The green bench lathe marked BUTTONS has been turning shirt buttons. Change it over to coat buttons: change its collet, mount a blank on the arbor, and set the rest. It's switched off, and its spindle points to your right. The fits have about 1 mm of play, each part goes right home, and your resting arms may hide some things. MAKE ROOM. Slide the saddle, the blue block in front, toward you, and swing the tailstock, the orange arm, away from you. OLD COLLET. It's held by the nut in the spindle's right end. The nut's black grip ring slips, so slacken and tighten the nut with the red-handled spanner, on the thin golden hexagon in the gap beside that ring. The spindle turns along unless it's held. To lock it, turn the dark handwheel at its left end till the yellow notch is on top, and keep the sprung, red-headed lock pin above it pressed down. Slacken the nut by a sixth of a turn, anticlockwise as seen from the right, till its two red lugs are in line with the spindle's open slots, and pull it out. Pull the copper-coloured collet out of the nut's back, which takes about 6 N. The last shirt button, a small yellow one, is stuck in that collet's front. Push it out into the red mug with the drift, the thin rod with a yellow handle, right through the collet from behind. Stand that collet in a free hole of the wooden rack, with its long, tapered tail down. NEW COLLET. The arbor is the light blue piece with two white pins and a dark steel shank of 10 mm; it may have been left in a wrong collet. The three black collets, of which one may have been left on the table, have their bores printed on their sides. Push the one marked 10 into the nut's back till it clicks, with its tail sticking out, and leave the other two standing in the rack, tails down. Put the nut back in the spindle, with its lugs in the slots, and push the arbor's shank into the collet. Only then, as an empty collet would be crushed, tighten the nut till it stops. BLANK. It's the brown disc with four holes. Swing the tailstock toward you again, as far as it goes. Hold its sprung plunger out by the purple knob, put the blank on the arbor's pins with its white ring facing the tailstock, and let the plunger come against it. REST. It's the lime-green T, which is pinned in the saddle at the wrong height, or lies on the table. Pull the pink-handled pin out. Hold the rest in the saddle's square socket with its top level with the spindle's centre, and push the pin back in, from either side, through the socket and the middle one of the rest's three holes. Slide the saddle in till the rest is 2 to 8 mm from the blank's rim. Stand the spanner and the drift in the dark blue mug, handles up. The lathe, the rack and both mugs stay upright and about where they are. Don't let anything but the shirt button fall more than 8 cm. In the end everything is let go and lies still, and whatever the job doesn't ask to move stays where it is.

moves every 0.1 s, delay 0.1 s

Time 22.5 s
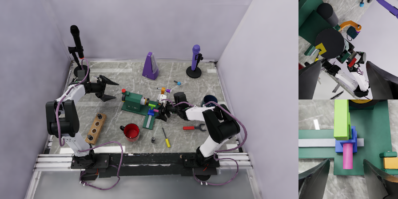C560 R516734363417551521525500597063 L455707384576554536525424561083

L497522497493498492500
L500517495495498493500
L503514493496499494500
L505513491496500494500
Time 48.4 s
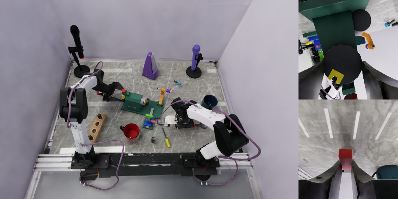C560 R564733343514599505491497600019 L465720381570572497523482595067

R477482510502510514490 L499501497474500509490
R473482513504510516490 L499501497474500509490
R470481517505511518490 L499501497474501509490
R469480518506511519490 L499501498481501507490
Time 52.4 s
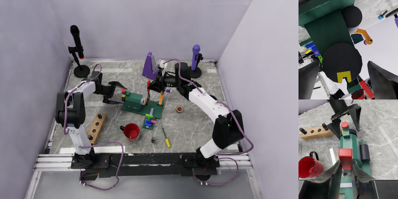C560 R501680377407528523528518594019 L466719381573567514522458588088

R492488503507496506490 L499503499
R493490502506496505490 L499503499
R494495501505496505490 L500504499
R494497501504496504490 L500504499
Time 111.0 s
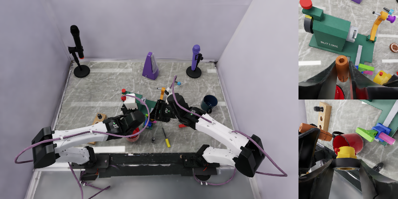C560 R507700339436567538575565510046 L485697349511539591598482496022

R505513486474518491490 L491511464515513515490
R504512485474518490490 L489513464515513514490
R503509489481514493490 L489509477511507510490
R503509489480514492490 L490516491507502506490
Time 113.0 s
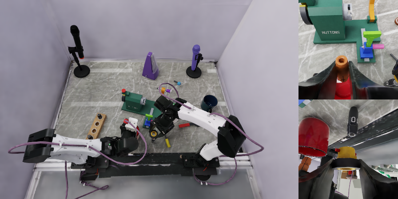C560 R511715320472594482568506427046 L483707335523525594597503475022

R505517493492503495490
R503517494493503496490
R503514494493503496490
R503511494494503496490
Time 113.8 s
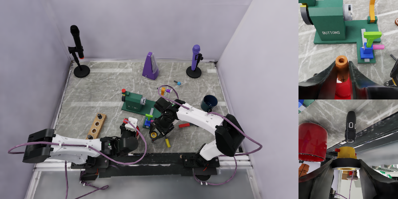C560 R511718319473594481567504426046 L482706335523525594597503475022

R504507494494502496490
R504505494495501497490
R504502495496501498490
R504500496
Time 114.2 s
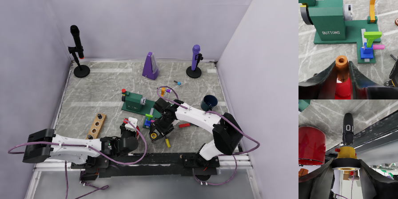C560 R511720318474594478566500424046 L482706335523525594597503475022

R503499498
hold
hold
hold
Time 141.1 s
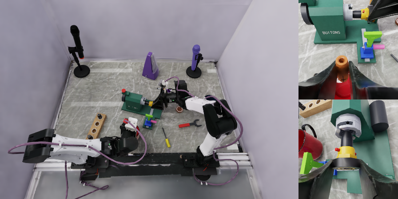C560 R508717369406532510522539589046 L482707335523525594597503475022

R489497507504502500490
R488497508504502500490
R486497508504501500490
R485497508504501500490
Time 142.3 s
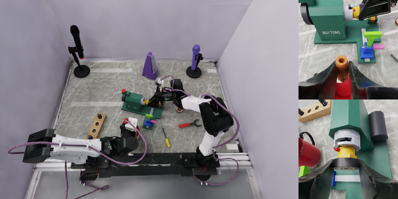C560 R502716371406531511523537590046 L482707335523525594597503475022

R500500500500500500490
R500500500
hold
R500500498
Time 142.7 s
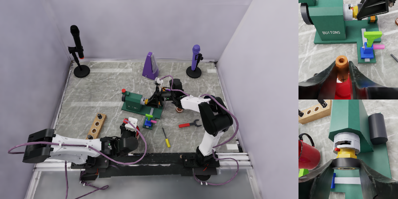C560 R501716372406531511523537590046 L482707335523525594597503475022

R499500498498499500490
R499501498496499500490
R498501498494499500490
R498501498493499500490
R495501498494499500490
R494501499495499500490
R493501500497499500490
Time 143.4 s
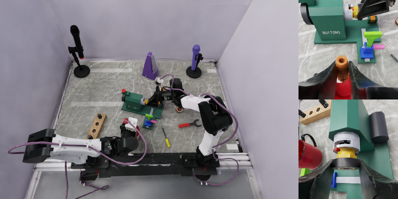C560 R501716372405531510522541588046 L482707335523525594597503475022

R492500501
R491499501
R490498501501499500490
R489497501
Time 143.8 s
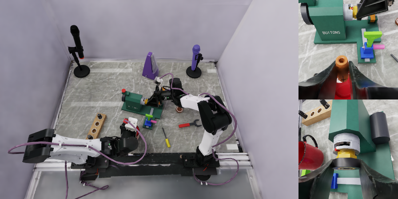C560 R500716372405530508522543588046 L482707335523525594597503475022

R489496501503499501490
R490496501503499500490
R491496501503499500490
R491496501
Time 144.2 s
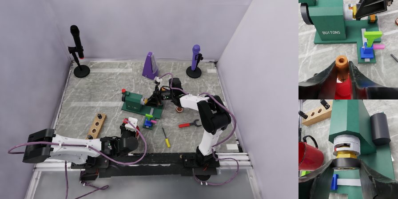C560 R500716372405530508521543588046 L482707335523525594597503475022

R491496501
R491496501
R493496501
R494496501
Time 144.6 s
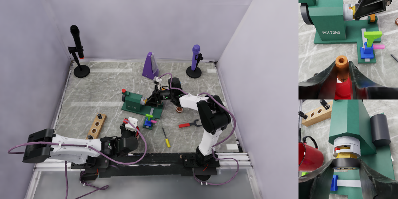C560 R499716372405531508521543588046 L482707335523525594597503475022

R494496501
R500500500500500500490
hold
hold
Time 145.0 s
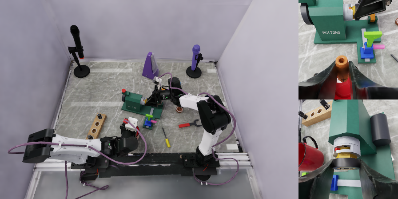C560 R499716372405531508522543588046 L482707335523525594597503475022

hold
R499500500502500500490
R499500501503499500490
R499500501508500499490
R499500501512500498490
R499499501517500497490
R499499501520500496490
R499499501523501495490
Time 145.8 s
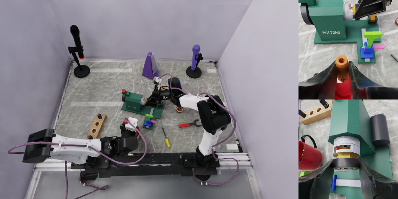C560 R499716372405531508521539590046 L482707335523525594597503475022

R499499501524501495490
R499499501524501495490
R499499501524501495490
R498499501524501496490
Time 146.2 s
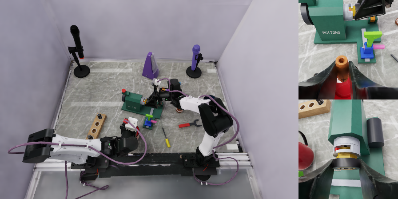C560 R499716372407534514522523595046 L482707335523525594597503475022

R498499501524501496490
R498499501524501496490
R498499501524501495490
R498499501524501495490
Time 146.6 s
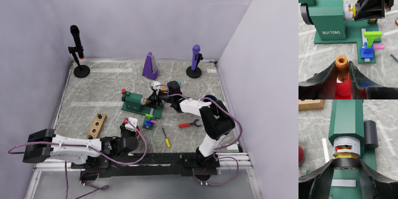C560 R499716372408535520523506597046 L482707335523525594597503475022

R498499501524501496490
R498499501524500496490
R498498501524500496490
R498498501519500497490
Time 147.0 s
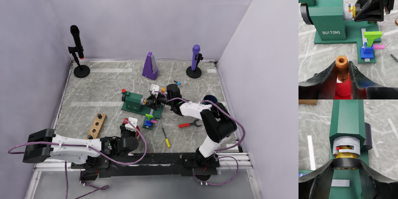C560 R499716372410535526523488597046 L482707335523525594597503475022

R498498501515500498490
R498498501510500499490
R498498501508500500490
R498499501507500500490
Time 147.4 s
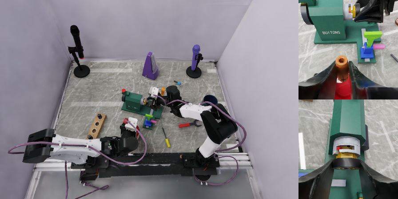C560 R499716372410534528522479595046 L482707335523525594597503475022

R498498501507501500490
R498498501507501500490
R498498501507501500490
R498498501507500500490
R498498501507500500490
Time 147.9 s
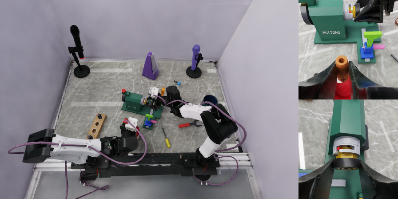C560 R499716372411534528522479595046 L482707335523525594597503475022

R499499501507500499490
R500500500507500499490
R500500500510500498490
R500500500513501497490
R500500500516501497490
R500500500517501496490
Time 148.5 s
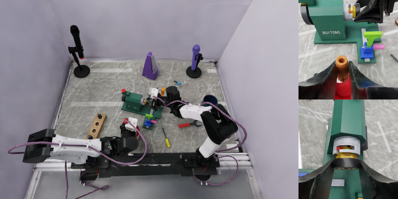C560 R499716372411534530522474594046 L482707335523525594597503475022

R500500500518500497490
R500500501518500496490
R500500501518500496490
R500500501518501496490
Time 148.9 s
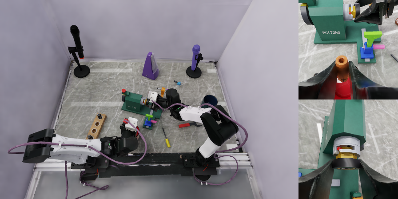C560 R499716372412533534520462590046 L482707335523525594597503475022

R500500501515501497490
R500500501511501498490
R500500501507501499490
R500500501506501500490
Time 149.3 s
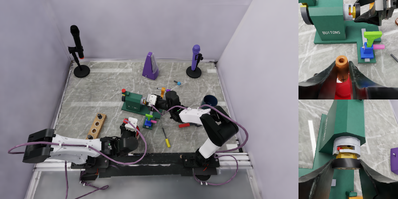C560 R499715372413532537519453586046 L482707335523525594597503475022

R500500501505501500490
R500500501505501500490
R500500501505500500490
R500500501505500500490
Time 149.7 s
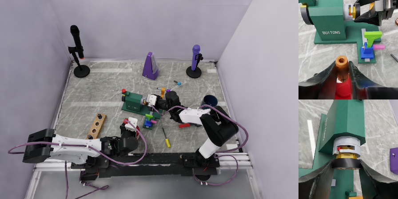C560 R499715372413532537519452586046 L482707335523525594597503475022

R503499503505502500490
R506498505504503500490
R506498504504503500519
R506498504504503500519
R506498504504503500518
R508500505503504500500
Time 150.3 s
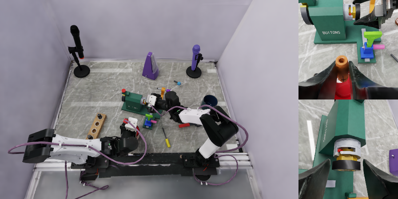C560 R498715371412531537519451585063 L482707335523525594597503475022

R510501506503504500500
R510502505502504499500
R509503503501503499500
R515502501
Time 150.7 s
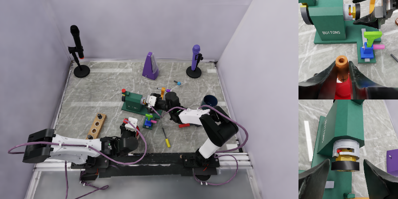C560 R498715372413530539519449584064 L482707335523525594597503475022

R520500499
R527498495
R529492492
R532494486498499502500
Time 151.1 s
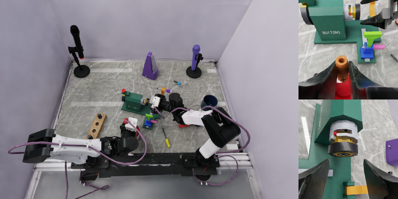C560 R506717373415532543523449583064 L482707335523525594597503475022

R535499482495500501500
R537506478491500500500
R539512479487501499495
R540515481485501498495
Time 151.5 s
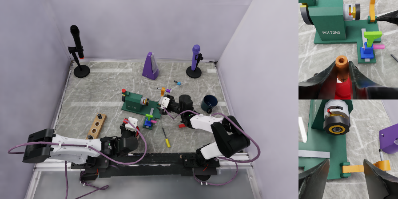C560 R519714371417530547528449581063 L482707335523525594597503475022

R541518481483502498500
R526518481485499498500
R524520487483499499500
R525521495481500499500
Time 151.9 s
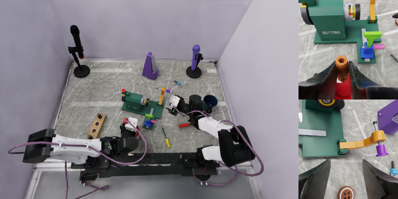C560 R532716370422535551534456583059 L482707335523525594597503475022

R532521502480502499500
R523514504484501500500
R516509511485499501495
R512509516485499501495
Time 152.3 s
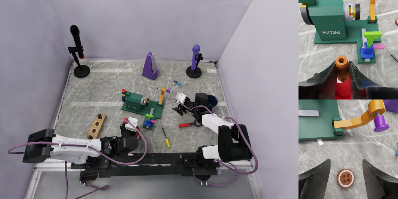C560 R543721373427544552540466585059 L482707335523525594597503475022

R516509526484500502500
R512507518487500502500
R506507519488499502500
R500506521488499503500
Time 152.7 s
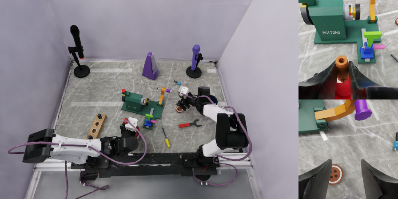C560 R550724381430550551543474586055 L482707335523525594597503475022

R501505533488500503500
R501504527489500503500
R502505527489501502500
R503506528488502502500
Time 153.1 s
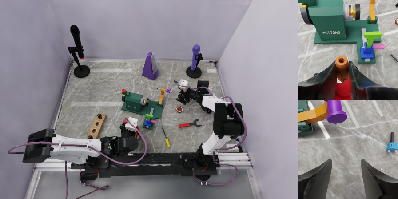C560 R551725392430553548544479587055 L482707335523525594597503475022

R505507536487503502500
R505508529487503502500
R507510527486504502500
R506510527485504502500
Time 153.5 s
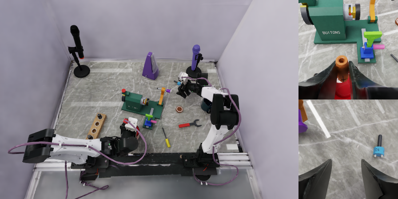C560 R553726404432556547546483587055 L482707335523525594597503475022

R506510533485505501500
R505510527486504501500
R504511519486504501500
R503510513487504502500
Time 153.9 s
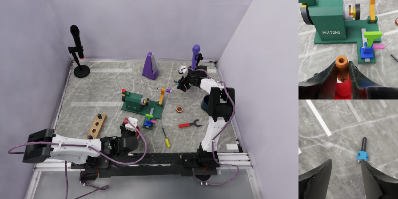C560 R555728417434559546549487586055 L482707335523525594597503475022

R502509513488503502500
R502508511489503502500
R501507508489503502500
R501507504489502502500
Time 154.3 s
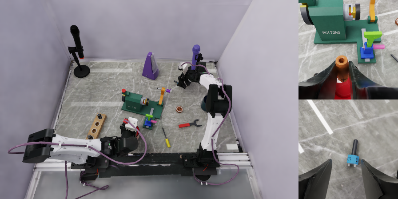C560 R556730423435561545551491585055 L482707335523525594597503475022

R500506503490502503500
R500506502491502503500
R500506502491502503500
R500506502491502502500
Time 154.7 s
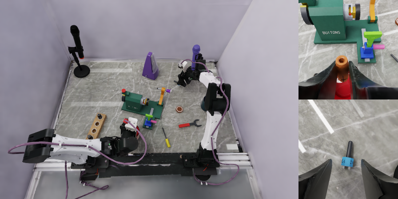C560 R556730426436563544552493585055 L482707335523525594597503475022

R499505501492501502500
R499504498492501502500
R498504495493501502500
R498504494493501502500
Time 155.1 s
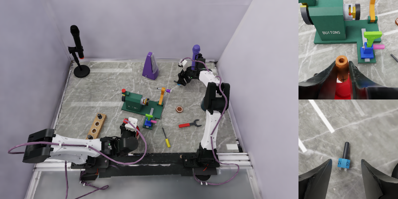C560 R557731428437564544553494585055 L482707335523525594597503475022

R498504495494501503500
R497504494494501503500
R497503495494500503500
R498502496496500502500
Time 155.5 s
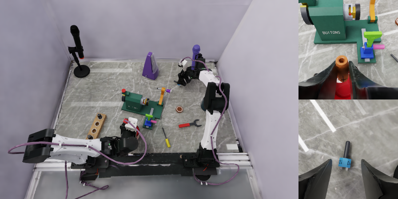C560 R557731427437565543554497584055 L482707335523525594597503475022

R498500498497499502500
R498499498
R498498499
R498499500
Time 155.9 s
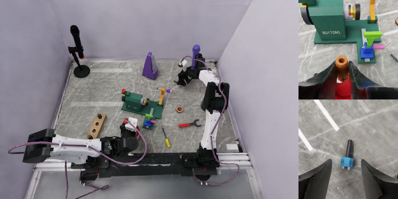C560 R557732427436566541554500584055 L482707335523525594597503475022

hold
hold
hold
hold
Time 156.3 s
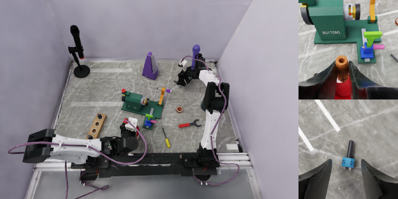C560 R556732427435565540554501584055 L482707335523525594597503475022

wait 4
R503502501500506498500
R505504501499512496500
R506509500498515495500
R507512498498515494500
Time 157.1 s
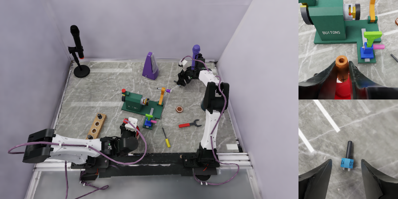C560 R557733427437566542557502582055 L482707335523525594597503475022

R506507501500511495500
R502502503503507496500
R500499504504505496500
R499499501503503496500
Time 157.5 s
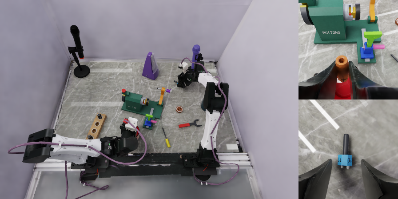C560 R559738426442568545564504577055 L482707335523525594597503475022

R499501500502503497500
R499503500502502497500
R499506499502502497500
R499508497501502497500
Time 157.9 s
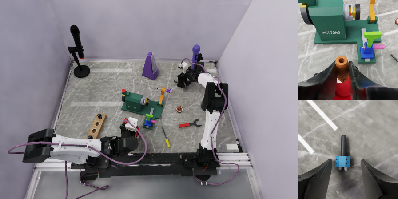C560 R559739427443568547565502576055 L482707335523525594597503475022

R499508497500502497500
R499506497500502497500
R499505497500502497500
R499505497500502497500
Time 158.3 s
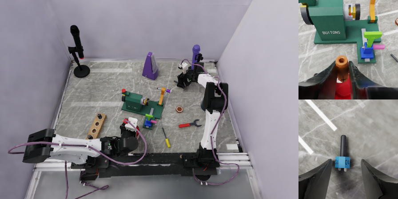C560 R559739428443567547565501576055 L482707335523525594597503475022

R499505496499502497500
R499506496499502497500
R498504496
R499501498
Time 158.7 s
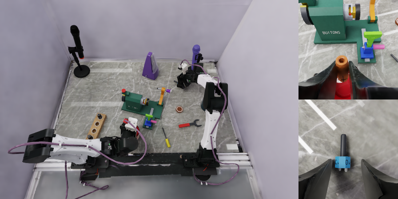C560 R559741427444568547565501576055 L482707335523525594597503475022

hold
R500499498
R501499497
R500498497
